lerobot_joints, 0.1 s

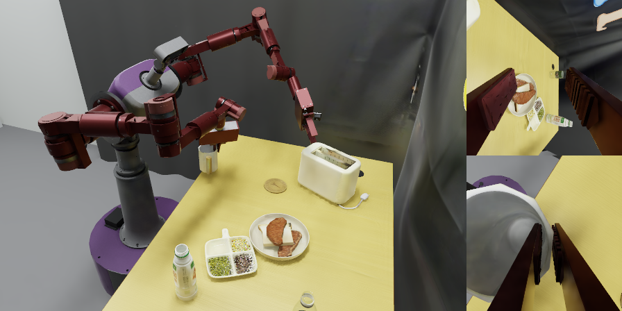R joints 48 100 -6 -80 116 67 -45, 392 127 125, -26 30 -92, 77 64 -1, 8. L joints 120 -56 -144 -93 -118 3 -63, 798 126 298, 56 -68 -47, 8 -52 85, 46. Base. Camera 1003 -968 949, -36 74 -56, 90 43 0
{"right_j1.pos": 48.0, "right_j2.pos": 99.5, "right_j3.pos": -6.2, "right_j4.pos": -79.8, "right_j5.pos": 115.6, "right_j6.pos": 67.4, "right_j7.pos": -45.5, "right_grip.pos": 9, "left_j1.pos": 120.2, "left_j2.pos": -55.8, "left_j3.pos": -143.6, "left_j4.pos": -93.0, "left_j5.pos": -118.2, "left_j6.pos": 3.0, "left_j7.pos": -62.7, "left_grip.pos": 50, "forward.pos": 0.0, "left.pos": 0.0, "turn_left.pos": 0.0}

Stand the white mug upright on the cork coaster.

{"right_j1.pos": 50.2, "right_j2.pos": 98.4, "right_j3.pos": -6.0, "right_j4.pos": -77.5, "right_j5.pos": 115.8, "right_j6.pos": 66.6, "right_j7.pos": -38.7, "right_grip.pos": 0, "left_j1.pos": 120.2, "left_j2.pos": -55.8, "left_j3.pos": -143.6, "left_j4.pos": -93.0, "left_j5.pos": -118.2, "left_j6.pos": 3.0, "left_j7.pos": -62.7, "left_grip.pos": 50, "forward.pos": 0.0, "left.pos": 0.0, "turn_left.pos": 0.0}
